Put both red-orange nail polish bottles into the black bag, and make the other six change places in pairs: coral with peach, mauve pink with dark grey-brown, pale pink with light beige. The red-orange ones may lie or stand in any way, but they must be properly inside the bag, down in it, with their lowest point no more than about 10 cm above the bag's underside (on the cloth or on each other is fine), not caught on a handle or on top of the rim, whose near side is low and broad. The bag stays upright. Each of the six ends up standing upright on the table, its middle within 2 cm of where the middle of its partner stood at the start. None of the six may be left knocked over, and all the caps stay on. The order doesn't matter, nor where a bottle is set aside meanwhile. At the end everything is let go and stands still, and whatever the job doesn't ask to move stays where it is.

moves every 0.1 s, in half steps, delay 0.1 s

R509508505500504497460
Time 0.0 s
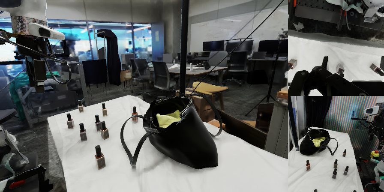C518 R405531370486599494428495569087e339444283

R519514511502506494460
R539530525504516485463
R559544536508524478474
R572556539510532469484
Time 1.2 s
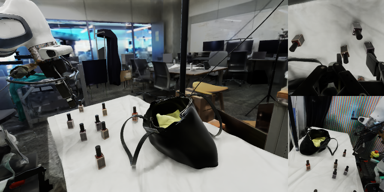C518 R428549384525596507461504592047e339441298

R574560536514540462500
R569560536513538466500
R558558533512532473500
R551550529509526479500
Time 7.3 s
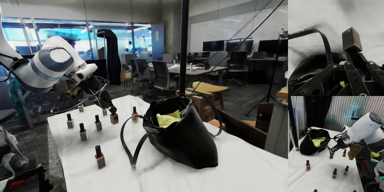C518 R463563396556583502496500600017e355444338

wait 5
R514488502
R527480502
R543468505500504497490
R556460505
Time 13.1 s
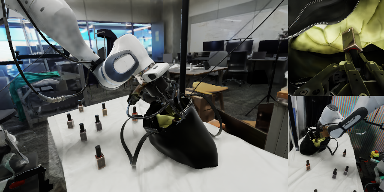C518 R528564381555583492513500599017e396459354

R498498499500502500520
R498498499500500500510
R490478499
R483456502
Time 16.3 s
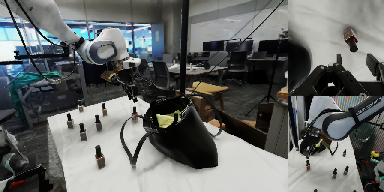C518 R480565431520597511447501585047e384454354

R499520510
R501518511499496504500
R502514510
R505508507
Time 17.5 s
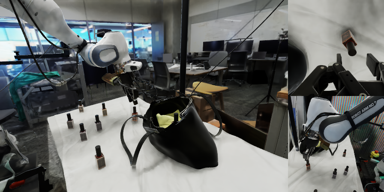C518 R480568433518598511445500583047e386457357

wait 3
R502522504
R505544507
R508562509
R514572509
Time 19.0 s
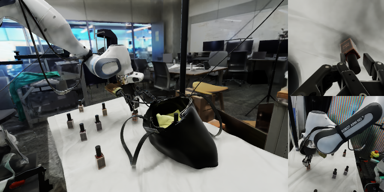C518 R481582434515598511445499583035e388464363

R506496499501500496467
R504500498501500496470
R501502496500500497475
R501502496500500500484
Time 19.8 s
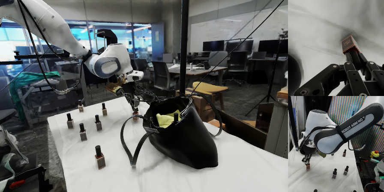C518 R483580434519598511445501583017e386464364

R500418463
R503396437499500507490
R510380410501500508490
R512374392499498510490
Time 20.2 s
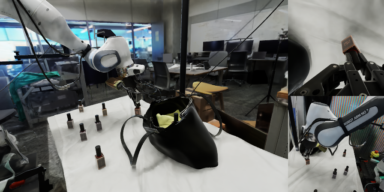C518 R486572432522597511445503584017e384462363

R498406415499498510490
R482444443499498510490e491454443
R471476473499498507490e490474468
R471496488496496505490
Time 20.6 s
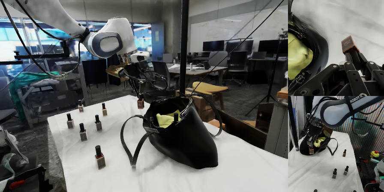C518 R491557420520597513446500584017e384453352

R474504494496498505490
R482502493496498505490
R491496489
R496492489
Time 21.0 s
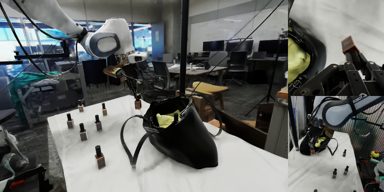C518 R487557420519597512445500583017e383452352

R498490493
R497492497
R497496500
hold
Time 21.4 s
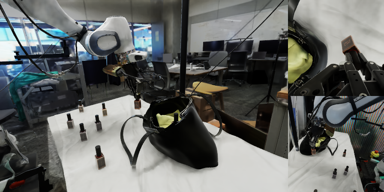C518 R487556419518598511444501583017e383451351

hold
hold
hold
hold
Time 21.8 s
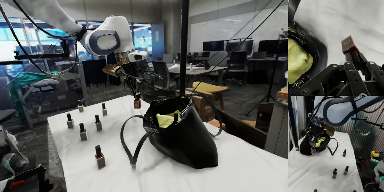C518 R487556419518598511444501583017e383451350

hold
hold
hold
hold
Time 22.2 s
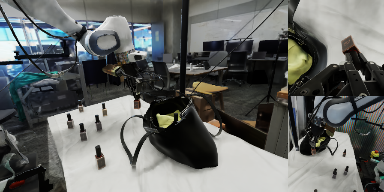C518 R487556419517598511445500583017e383451350

R504500501
R506500499
R506500499
R504500501
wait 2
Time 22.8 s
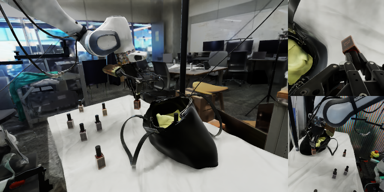C518 R487556419517598511445500583017e383451350

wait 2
R504498501
R506492492
R511484483
R514474470
R518464460
R527444434
R533426410
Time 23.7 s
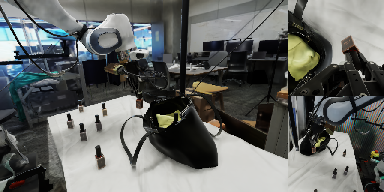C518 R490554416520598510445502584017e384450349

R538432401503498505490
R537442403502496507490
R541474417502496507490
R546500429501494506490
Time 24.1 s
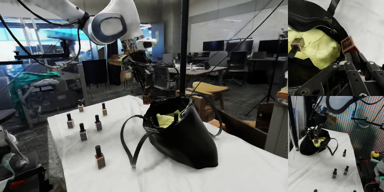C518 R499544403520597510447502585017e385447342

R553528445501494506490e524524533
R559548463501496506490e533540554
R563564477
R564570486
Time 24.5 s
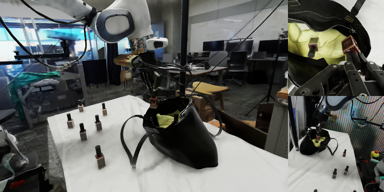C518 R507546393519597512446500584017e389448342

R551560495
R540556502
R529546506
R522540508
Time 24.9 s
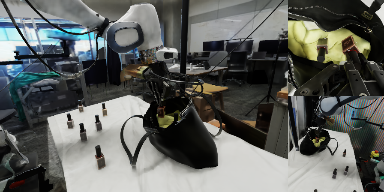C518 R514555390518598509446502584017e394454349

R519530508
R516524508504496498490
R512520510504496498490
R509520511504496498490
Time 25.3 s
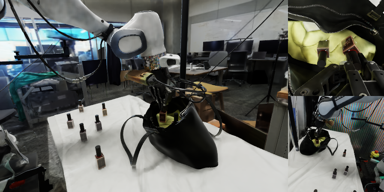C518 R515559390517598509446502584017e396457351

R509520511504496498490
R511516509504496498490
R511516509505496497490
R509516508505498497490
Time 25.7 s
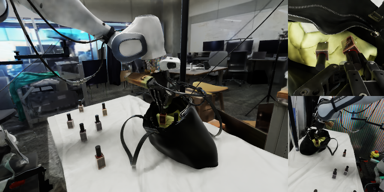C518 R515562390517598509446502584017e397458352

R509512508505498497490
R508510506e498512514
R508506506
R506504505
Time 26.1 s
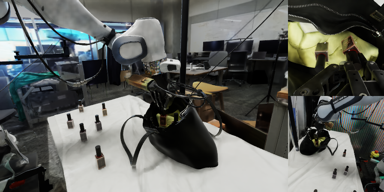C518 R516564390517598509446501584017e398459353

R507500504
R507498504
R506498502
R505498504
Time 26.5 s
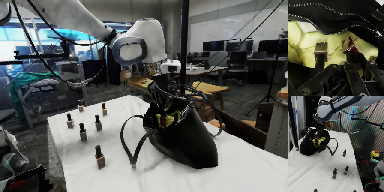C518 R516564391517598511445500584017e398459353

R502500504
hold
hold
hold
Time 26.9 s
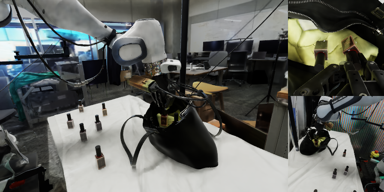C518 R517564391518598511445501583017e397460354

hold
hold
R498500499500500503520
R498502499500500503520
R498500499500500503520
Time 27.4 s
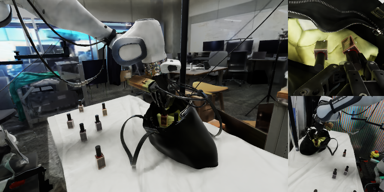C518 R517564391518598511445501583022e397460354

R498500499500500503510
R497486497
R497474497
R491458492
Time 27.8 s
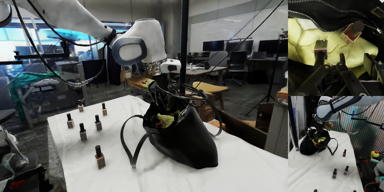C518 R517564391519598511445501583037e397460354

R482444490
R455442476
R430444462496500507500
R405458449497500510509
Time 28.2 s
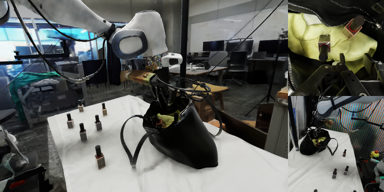C518 R518558390520597511444502583037e395458353

R385474441497502513509
R378490437497502513507e436428415
R374500436498502514500e440430406
R374508439498502514500
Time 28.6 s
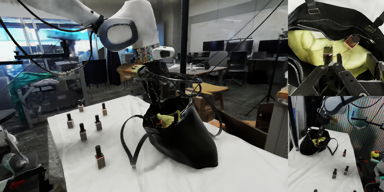C518 R508552383517598508444503583047e388450346

R375516440498502514500
R376520443500502513500
R385524451501500514500
R399528471507498514500e542460287
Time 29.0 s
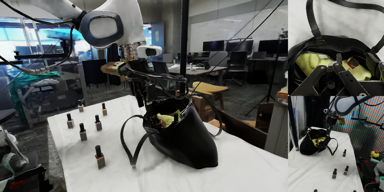C518 R495551372514599501446507584047e382443334

R395538480510498516500
R391540477513498516500
R385536472511498515500
R384530468510498513500
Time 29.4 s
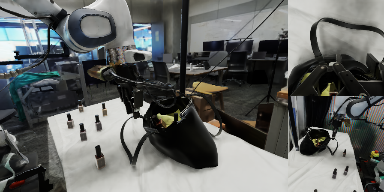C518 R486554366510599498446507584047e386439313

R383526465507498511500
R383526462504498511500
R408520476504496508500
R416522479502496507500
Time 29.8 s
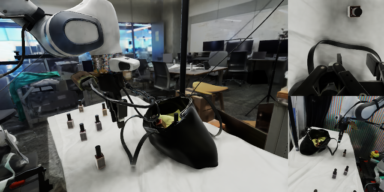C518 R472558359504600500446502584047e386439293

R423524480
R427526478
R438522484
R446522489499498502500
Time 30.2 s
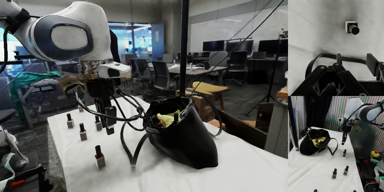C518 R466561355502600501446500584047e384440286

R455524494
R460526498e499508473
R464526499e501508477
R467526502
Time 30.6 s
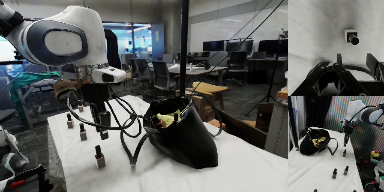C518 R461564352500600499446500584047e383441284

R469524503
R471526504
R472524505
R474520507
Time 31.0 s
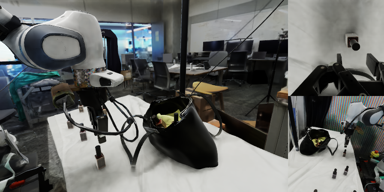C518 R460566351500600499446501584047e383441283

R478516508
R480512509
R482510509
R482510509
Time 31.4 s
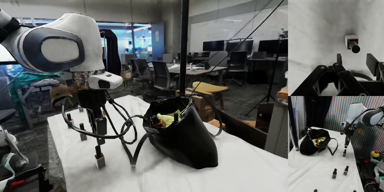C518 R459567351499600499446501584047e384441283

R482510509
R482508509
R485506508
R491502505
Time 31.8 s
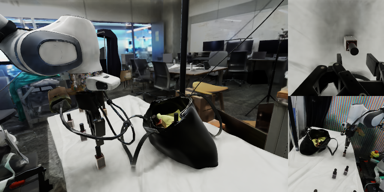C518 R457568352501600499445501584047e383441282

R497498503
hold
hold
hold
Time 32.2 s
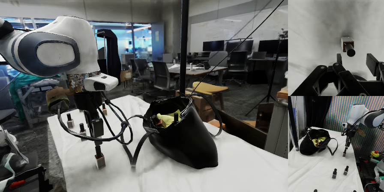C518 R456568352501600501445500583047e384442281

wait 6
R501522498
R500544500
R499562502
R496574502
R495566503
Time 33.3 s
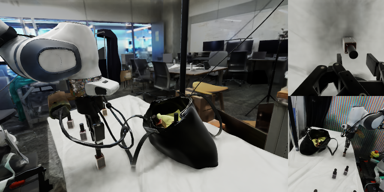C518 R457573352501600501446500584047e385441284

R496554502
R499534502499496502495
R499522502500496503495
R497512503502498501491
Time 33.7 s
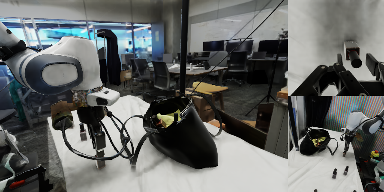C518 R456580352501600499446502584044e388440292

R497506503503498503494
R496504505503498503490
R496504505503498503494
R496504505503498503467
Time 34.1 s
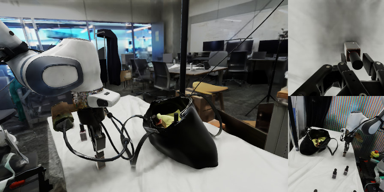C518 R456580352501600499445501584032e388440294

R497504503502498501470
R499504502500500500475
R497504500500500500483
R498488499500500500484
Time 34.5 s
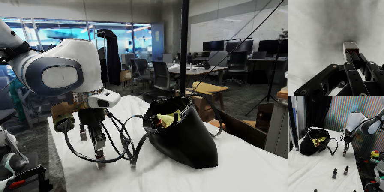C518 R456580353500600500445500583017e388440294

R498474499500500500484
R496454505
R495438509
R493430533
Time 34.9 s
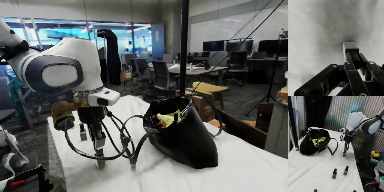C518 R456579353500600500444500583017e387440294

R491428555
R491450570
R489472572
R490488559e514498530
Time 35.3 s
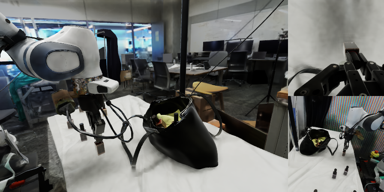C518 R454572362500600502443499582017e387440291

R495508540494506501490e514496546
R504520524494506498490
R508526515496506499490
R514520509497506497490
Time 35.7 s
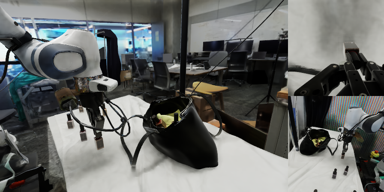C518 R451574369499600501443499582017e389440296

R513518506
R513514503
R513514500
R510514501
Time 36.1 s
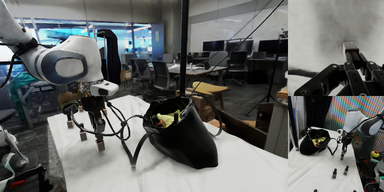C518 R452578370500600501445499583017e389439303

R508508499
R506510499
R504512501
R503508500
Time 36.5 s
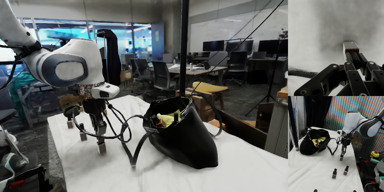C518 R453580370500600500445500583017e388439307

R501506498
hold
hold
R498502496
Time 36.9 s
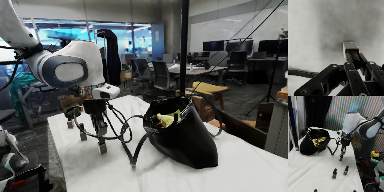C518 R453580370501600500445500583017e388439310

R498502496
R498502496
R498502496
R498502496
R498502496
R498502496
R498502496
R498502496
R498502496
R498502496499500502530
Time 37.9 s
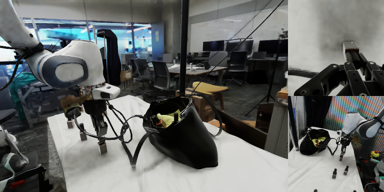C518 R453580370501600501445500583017e388439310

R498502496499500502530
R498500496499500502528
R496498502500500500518
R495472506500500500509
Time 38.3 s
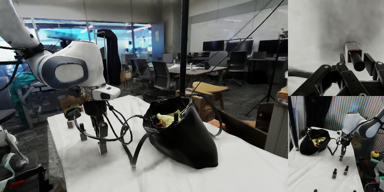C518 R454581369501600500445501583042e388439310

R495448509
R493430530
R495418553506502499500
R491424576507504501500
